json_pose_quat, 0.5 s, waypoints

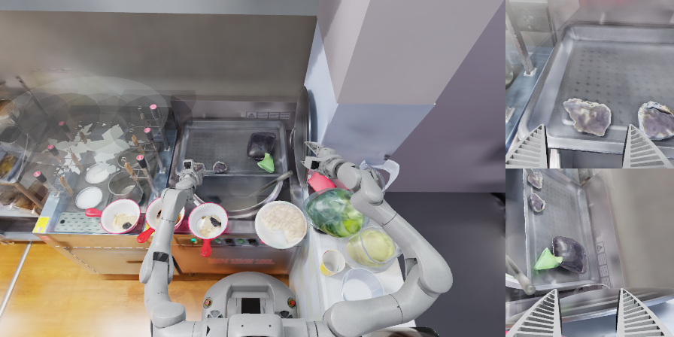R 685 -219 432, 75 33 -57, 63 -14 76, 70. L 789 291 143, 75 6 -65, 8 -100 0, 92. Camera -94 25 1429, 57 -2 -82, -1 -100 2
{"right": {"position": [0.685, -0.219, 0.432], "rotation": [0.176, 0.620, 0.633, 0.430], "gripper": 0.070}, "left": {"position": [0.789, 0.291, 0.143], "rotation": [0.016, -0.908, -0.038, -0.416], "gripper": 0.092}}

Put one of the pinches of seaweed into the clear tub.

{"right": {"gripper": 0.071}, "left": {"position": [0.854, 0.292, 0.088], "rotation": [0.042, -0.894, -0.091, -0.437]}}
